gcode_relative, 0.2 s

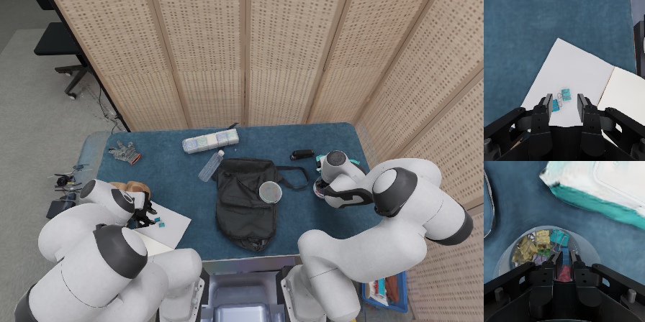R 428 -425 29, 10 -21 -97, 13 -97 23, 12. L 248 382 115, 2 -34 -94, -100 -5 0, 34. Camera -96 2 1160, 51 0 -86, 0 -100 0

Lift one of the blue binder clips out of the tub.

T1 G91 G1 X0.3 Y0.8 Z0.9 A0.4 B-0.3 C-6.7 S12.6
